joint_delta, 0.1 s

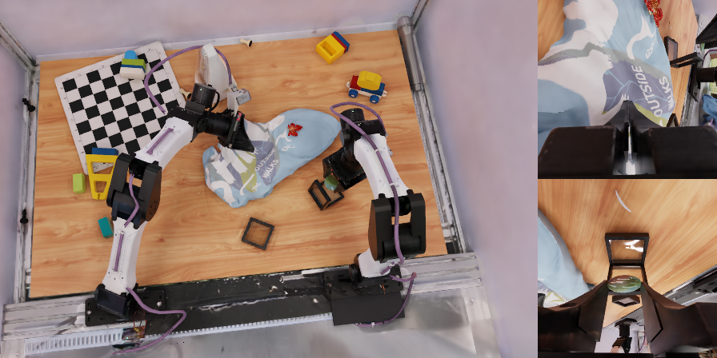R joints 2 94 66 -64 -3 67, 257 -260 86, -4 3 -100, -90 -43 2, 42. L joints -27 139 106 -26 54 -1, 393 -53 48, -12 -86 -50, -62 -34 71, 0. Camera -99 -48 1274, 30 -3 -95, -11 -99 0

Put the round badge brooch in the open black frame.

R502500504499500501488 L527482489463447551500
